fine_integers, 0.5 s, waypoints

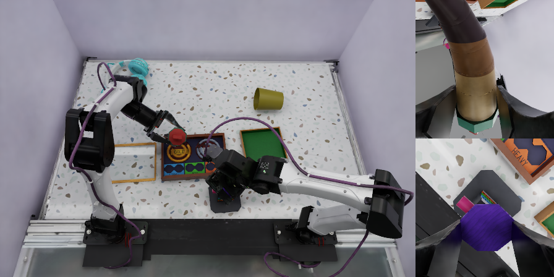R 119 -46 111, 29 41 -87, 77 -63 -4, 62. L 267 111 174, -30 -79 -54, 76 -54 36, 49. Camera -170 24 964, 48 -1 -88, 0 -100 1
11912,-4643,11117,-25446,-11853,-6522,6171,26714,11070,17419,21017,8450,-8462,4925

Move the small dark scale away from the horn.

12314,-4531,9034,-25899,-11887,-6531,2031,26657,11082,17375,20985,8378,-8478,698
